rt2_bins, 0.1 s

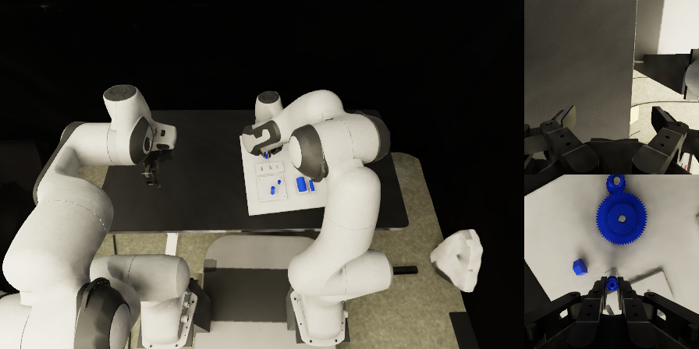R 549 -93 53, 0 0 -100, -33 -94 0, 12. L 324 250 297, -4 1 -100, -100 0 4, 85. Camera -182 -46 1140, 50 -2 -86, -3 -100 1

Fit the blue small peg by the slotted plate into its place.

0 128 128 127 128 128 128 255 128 128 128 128 128 128 0
